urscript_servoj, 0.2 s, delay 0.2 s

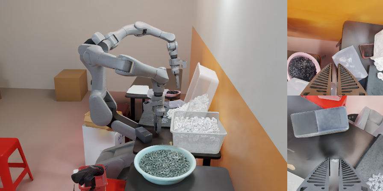R joints 12 -53 -115 -105 -40 59 47, 417 -206 14, 0 0 -100, -46 89 0, 28. L joints -41 52 146 -75 -144 58 20, 557 384 125, 17 -6 -98, 9 -99 8, 17. Camera 492 -1764 819, -10 93 -34, 99 10 0
servoj([0.2070, -0.9314, -2.0117, -1.8259, -0.6996, 1.0333, 0.8199]) # right
rq_move(196) # right
servoj([-0.7089, 0.9103, 2.5536, -1.3085, -2.5164, 1.0201, 0.3509]) # left
rq_move(219) # left

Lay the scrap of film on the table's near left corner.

servoj([0.2099, -0.9232, -2.0271, -1.8236, -0.7184, 1.0192, 0.7952]) # right
rq_move(217) # left
